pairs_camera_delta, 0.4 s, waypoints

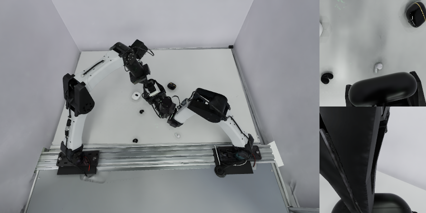R -51 -113 910, -44 -82 36, 88 -48 -2, 68. L -66 -127 881, 39 42 82, 90 -38 -23, 0. Camera 876, -2 -49 -87

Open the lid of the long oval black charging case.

R: position x=+1 y=-1 z=-1 rotation rx=+0.3 ry=-0.6 rz=+0.4 grip=-11 | L: position x=-3 y=-16 z=+9 rotation rx=+2.3 ry=-0.1 rz=-1.7
